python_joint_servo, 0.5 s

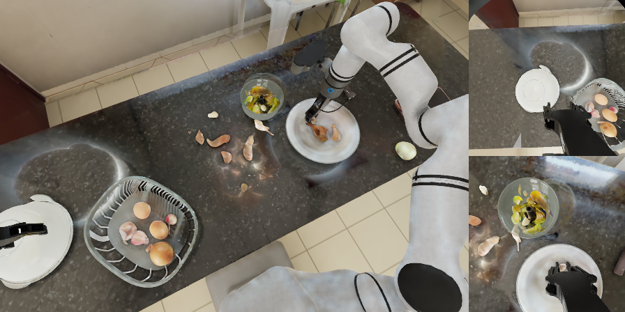R joints 65 58 -119 -45 -93 -101 170, 410 -367 28, 2 -1 -100, 29 -96 1, 25. L joints -76 -41 127 42 83 111 -178, 376 403 143, 8 4 -100, -3 -100 -4, 61. Camera 180 11 645, 32 -15 -93, -43 -90 0
right.servo_j([1.135, 1.004, -2.084, -0.784, -1.623, -1.768, 2.969])
right.gripper.move(0.025)
left.servo_j([-1.330, -0.718, 2.218, 0.738, 1.448, 1.946, -3.111])
left.gripper.move(0.061)

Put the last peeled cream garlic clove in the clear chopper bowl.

right.servo_j([1.197, 0.986, -2.082, -0.726, -1.622, -1.818, 2.941])
left.gripper.move(0.062)
